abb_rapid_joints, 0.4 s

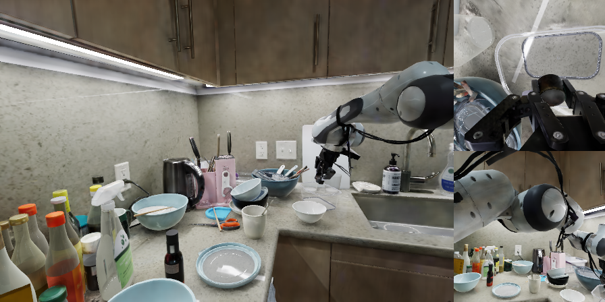R joints -35 55 0 -61 13 135 -100, 719 -466 276, 35 -6 -93, -79 51 -33, 35. Camera 172 470 585, 79 -59 -16, -60 -80 -4
MoveAbsJ [-34.7,54.7,0.0,-61.4,13.0,135.1,-99.8], vmax, fine, tool0;
g_MoveTo 35.5;

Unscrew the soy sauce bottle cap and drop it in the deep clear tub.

MoveAbsJ [-34.5,57.7,0.1,-60.8,13.1,137.6,-100.0], vmax, fine, tool0;
g_MoveTo 0.0;
